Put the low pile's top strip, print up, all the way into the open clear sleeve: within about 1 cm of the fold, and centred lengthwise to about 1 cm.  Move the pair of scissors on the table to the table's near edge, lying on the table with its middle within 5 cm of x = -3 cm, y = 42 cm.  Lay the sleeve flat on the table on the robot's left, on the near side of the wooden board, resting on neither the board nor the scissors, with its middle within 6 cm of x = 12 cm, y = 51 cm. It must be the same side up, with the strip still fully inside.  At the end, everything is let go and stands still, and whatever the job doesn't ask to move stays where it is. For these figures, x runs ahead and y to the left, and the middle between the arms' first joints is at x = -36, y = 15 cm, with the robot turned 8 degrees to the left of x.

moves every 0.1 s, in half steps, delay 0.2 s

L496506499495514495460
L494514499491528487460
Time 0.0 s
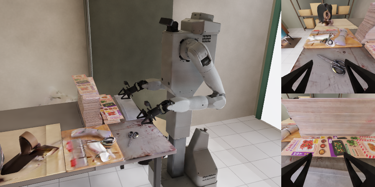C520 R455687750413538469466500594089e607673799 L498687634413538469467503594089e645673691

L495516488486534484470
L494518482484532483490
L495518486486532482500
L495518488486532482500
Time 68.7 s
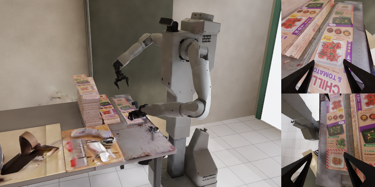C520 R462683798532583455407519469089e521588880 L483717711451559564581504559080e596659614

L499526471493496494500
L501526473493496494500
L501526473493496494500
L502526476493496496500
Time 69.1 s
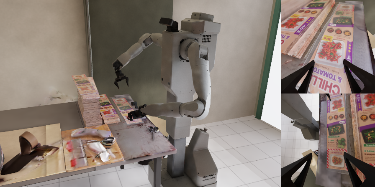C520 R462683798532583455407519469089e521588880 L482717710451559564581504559080e595659614

L502526476493496496500
L502524478493498494500
L503524478493498494500
L503524478493496496500
L505524481493496496500
L507524481493498494500
L506522483495498495500
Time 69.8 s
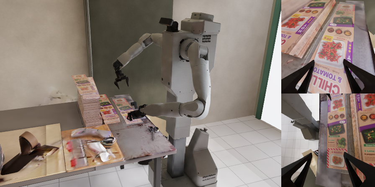C520 R462683798532583455407519469089e521588880 L481717709450560563581505559080e595659614

L506524483495498495500
L506522483495498495500
L506522483495498495500
L506522483495498495500
L506522483495498495500
L508522484495498495500
L506522483495498495500
L506522483495498495500
L506522483495498495500
L513522458495498495500
L517522434495498495500
L519522416493496496500
L519520416493496496500
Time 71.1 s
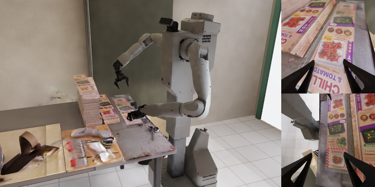C520 R462683798532583455407519469089e521588880 L482717705451560563581504559080e596657612

L526518422497500495500
L528518422498500493500
L527518416497500495500
L528518414
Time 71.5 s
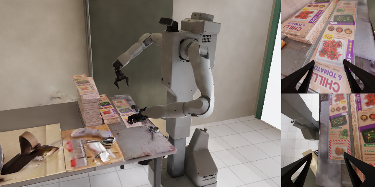C520 R462683798532583455407519469089e521588880 L484717691450560562580505559080e601651605

L521518441e528484487
L521518441495498495500e525486490
L525518440
L524518453
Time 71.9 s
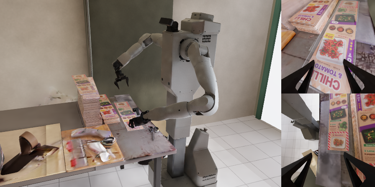C520 R462683798532583455407519469089e521588880 L486718678450561561580506560080e605646600

L523518440497500495500
L525518434
L522518446
L522518438495500495500
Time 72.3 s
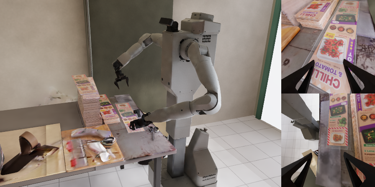C520 R462683798532583455407519469089e521588880 L489717669451560563581505558080e608642598

L527518435
L522518446
L522518438
L527518435
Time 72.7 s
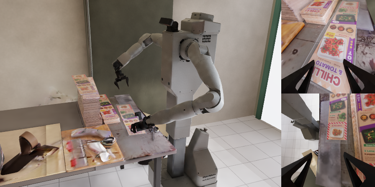C520 R462683798532583455407519469089e521588880 L491718658451561562581505558080e611638595

L523518448
L523518440e518488494
L526518437499502496500e519488497
L524518453
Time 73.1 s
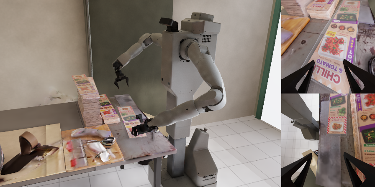C520 R462683798532583455407519469089e521588880 L492718648451561562581505558080e613634592

L526518447
L528518439
L525518451
L525518442495500495500
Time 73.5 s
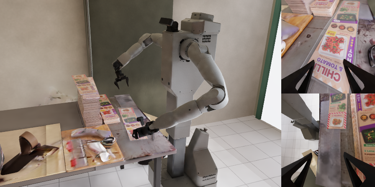C520 R462683798532583455407519469089e521588880 L495718638452560564582505557080e615632591

L528518437497502495500
L523518450
L523518442495500495500
L526518437497500495500
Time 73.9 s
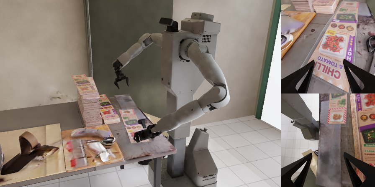C520 R462683798532583455407519469089e521588880 L497718627452560564582506557080e616629590

L523518450497500495500
L525518442495500495500
L528518439498502493500
L523518450498500493500
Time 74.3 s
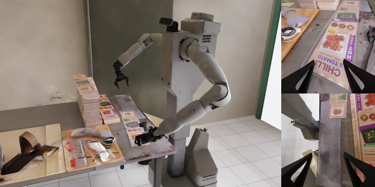C520 R462683798532583455407519469089e521588880 L499718618452561564582506556080e617626589

L525520442495498495500e508502502
L528518439e505506503
L525520459
L523520467
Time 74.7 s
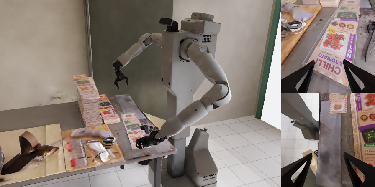C520 R462683798532583455407519469089e521588880 L502718605452562563582506557080e617625588

L525518465499504496500
L525518459499504496500
L517518473497502495500
L515518481
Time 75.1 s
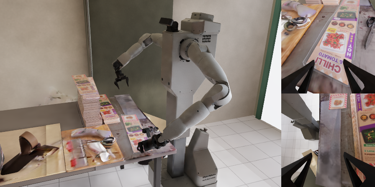C520 R462683798532583455407519469089e521588880 L504718597453561564583506556080e617625588

L517518484
L517518482
L516518486
L515518489
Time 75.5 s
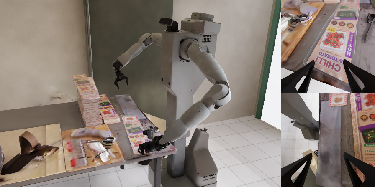C520 R462683798532583455407519469089e521588880 L505718592453562563583506556080e617625588

L517518492
L515518491
L514518493
L513518497
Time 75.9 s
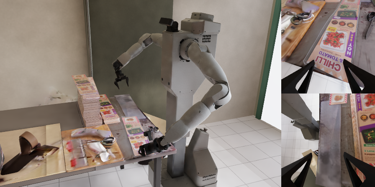C520 R462683798532583455407519469089e521588880 L506718589453562563583506556080e616625588

L511518505
L510518509
L512518511
L510518509
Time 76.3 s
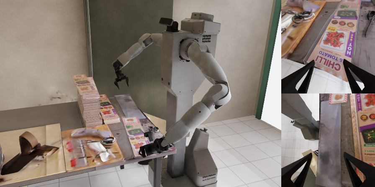C520 R462683798532583455407519469089e521588880 L506718587453562563583506556080e616625588

L510518509
L510518509
L510518509
L510518511
L512518511
L510518511
L512518511
L512518511
L512518511
L507506514
L503496519
L503478519
L503462519
L500448515504506501500
L495440511
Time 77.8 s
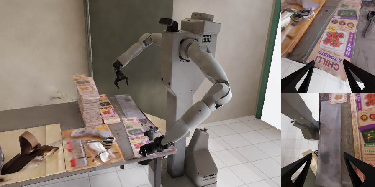C520 R462683798532583455407519469089e521588880 L507716588455565562582504557080e618622587

L481456541
L474472572501504504500
L471484592503506505500
L484492572503506505500
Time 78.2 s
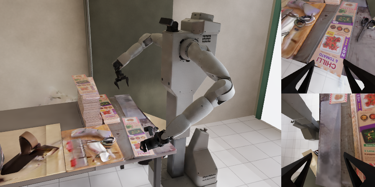C520 R462683798532583455407519469089e521588880 L506708591455565561582504557080e620617585

L483494568503506503500
L478492577
L473486592503506505500
L479486573505506505500
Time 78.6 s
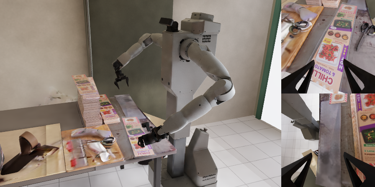C520 R462683798532583455407519469089e521588880 L503708602456566561582503557080e620618585

L480488569505506503500e499522510
L477488575e497526512
L474486595503504505500
L482490580505506505500
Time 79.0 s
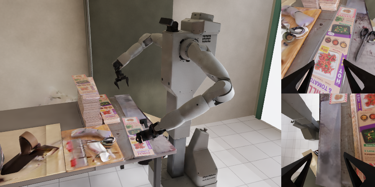C520 R462683798532583455407519469089e521588880 L500707612456566561583504556080e620620586

L484490572505506503500
L479488575
L473482592503506505500
L479484575505506505500
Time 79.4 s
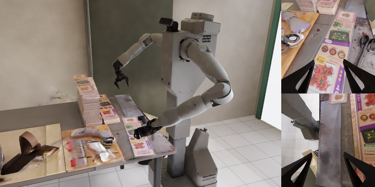C520 R462683798532583455407519469089e521588880 L497707623456566561583503556080e619624588

L479486573505504505500
L475488574503504505500
L475486591503506505500
L479482575507506506500
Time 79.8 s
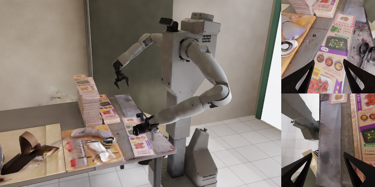C520 R462683798532583455407519469089e521588880 L495708634456566561583503556080e617628589

L481484576505504505500e491536520
L479490575e488542524
L476490587505504505500
L490492582509506504500
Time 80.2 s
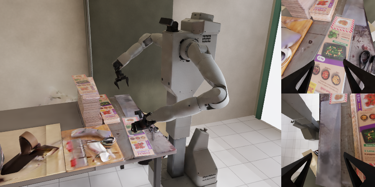C520 R462683798532583455407519469089e521588880 L490707644455566560583505556080e615633592

L488490563505504503500
L485486550
L485486550503504505500
L487484552505504505500
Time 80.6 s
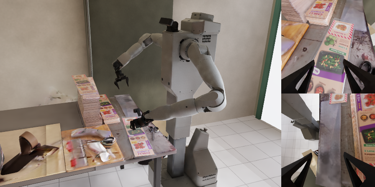C520 R462683798532583455407519469089e521588880 L490709655457566562583503555080e613638595

L488484547505504505500
L488484538503504505500
L489484534503504505500
L487482534503504505500
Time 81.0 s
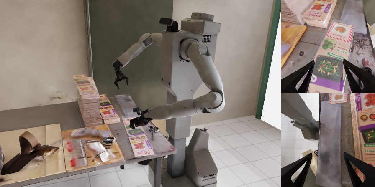C520 R462683798532583455407519469089e521588880 L489709660457565562584503555080e612641597

L487482534503502505500
L489482534503502505500
L492482531505504505500
L494484523505504505500
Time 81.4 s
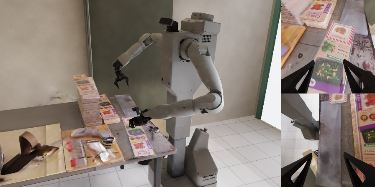C520 R462683798532583455407519469089e521588880 L488709663457565562583503555080e611642598

L493484519503504505500
L494484517503504505500
L494484517503504505500
L494484517503504505500
L494486515
L497490512
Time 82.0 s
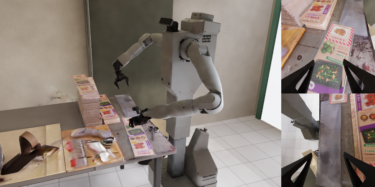C520 R462683798532583455407519469089e521588880 L487708665457565563584503555080e611643598

L499496504
hold
hold
hold
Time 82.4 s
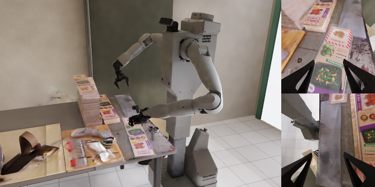C520 R462683798532583455407519469089e521588880 L487707666456564564584504554080e610644599

L497522503
L497544505
L496556507
L498554508
L500538500
L503528495
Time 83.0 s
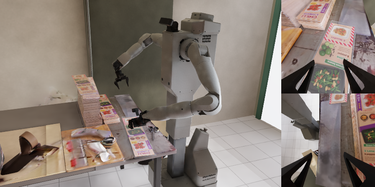C520 R462683798532583455407519469089e521588880 L486715667457563564585504553080e609646601

L506520491
L509526488
L515524467
L520522445
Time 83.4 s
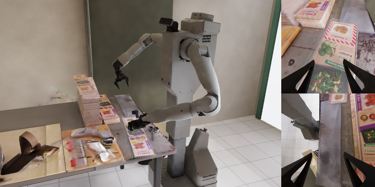C520 R462683798532583455407519469089e521588880 L486717667456562565585505552080e608647602

L522522429497496495500
L525524418496496493500
L525522420496496493500
L525522424496498493500
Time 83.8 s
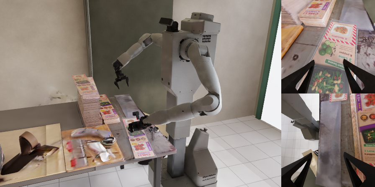C520 R462683798532583455407519469089e521588880 L487717658455560566585506552080e610645600

L521522427495496495500e518488492
L516522428495494495500e516492496
L516526453495496495500
L509520465498496493500
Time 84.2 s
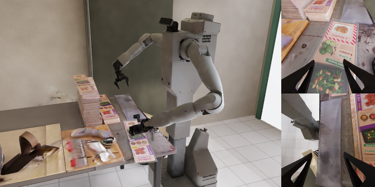C520 R462683798532583455407519469089e521588880 L488718647455561565584506553080e612642598

L504520462498494493500
L499520456495492495500
L503520466495494495500
L505520470495494495500
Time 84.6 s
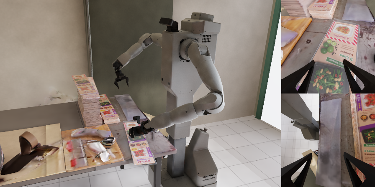C520 R462683798532583455407519469089e521588880 L487718643454560565584505554080e612642598

L503520470498494493500
L502520468497494495500
L502520468495494495500
L503520470495494495500
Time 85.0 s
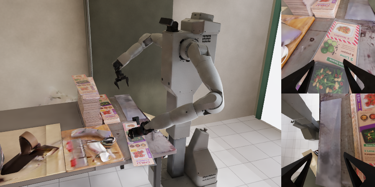C520 R462683798532583455407519469089e521588880 L486718640453560565583505555080e611642597

L503520472496494493500
L504520474498496493500
L505520479497496495500
L508520484497496495500
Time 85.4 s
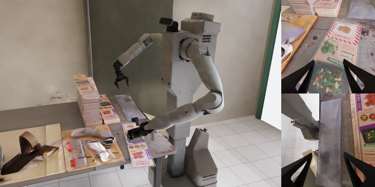C520 R462683798532583455407519469089e521588880 L485718637453561564583505556080e611641597

L510520486497496495500
L509520488497496495500
L509520488497496495500
L511518488497496495500
L511518490497498495500
L510518492497498495500
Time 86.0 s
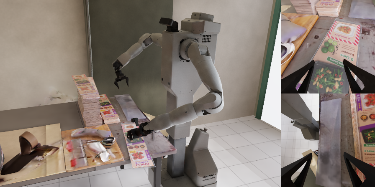C520 R462683798532583455407519469089e521588880 L485718637452561563582506557080e611641597

L510518492497498495500
L511518490497498495500
L511518490497498495500
L510518492497498495500
L510518492497498495500
L510518492497498495500
L511518490497498495500
L507508496497498495510
L504498499497498495510
L504478501497498495507
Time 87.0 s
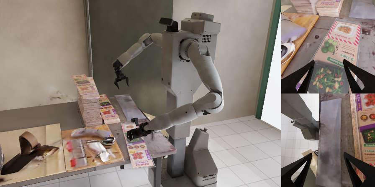C520 R462683798532583455407519469089e521588880 L485718637452561563582505557083e611641597

L504460499
L502444499
L496434501
L507416487
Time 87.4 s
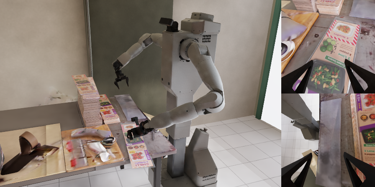C520 R462683798532583455407519469089e521588880 L486714636453564561581503559088e613638595

L524402471
L535394453
L538398450
L539400458
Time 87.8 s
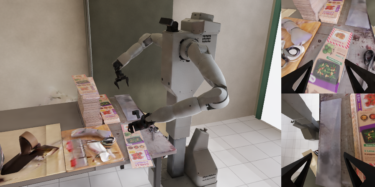C520 R462683798532583455407519469089e521588880 L489698631452563561581504559088e617627590

L540400463
L524436479e525444484
L510472494e511482497
L504498517
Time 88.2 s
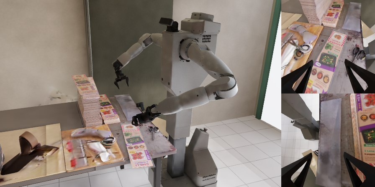C520 R462683798532583455407519469089e521588880 L496681621453564560581505559088e623613584

L509506523504504499500
L500494515
L496486509
L496488507
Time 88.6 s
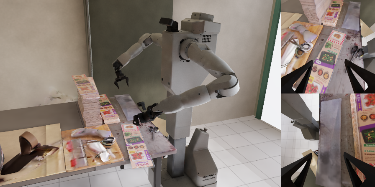C520 R462683798532583455407519469089e521588880 L497682622453564561581504559088e625611583

L499494506
L499498504
hold
hold
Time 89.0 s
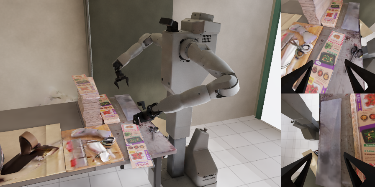C520 R462683798532583455407519469089e521588880 L497682623453564561581504558088e625611583

hold
hold
hold
hold
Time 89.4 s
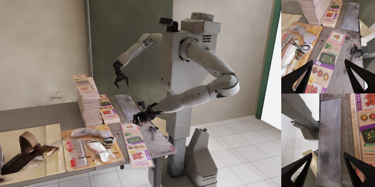C520 R462683798532583455407519469089e521588880 L497682623453564561581504558088e625611583

hold
hold
hold
hold
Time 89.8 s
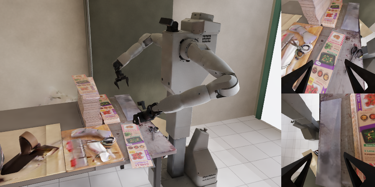C520 R462683798532583455407519469089e521588880 L497681623453564561581504558088e625611583

hold
hold
hold
hold
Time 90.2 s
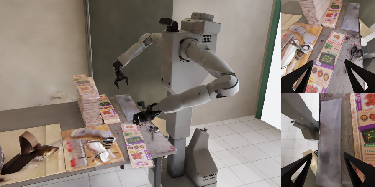C520 R462683798532583455407519469089e521588880 L497681623453564561581504558088e625611583

done
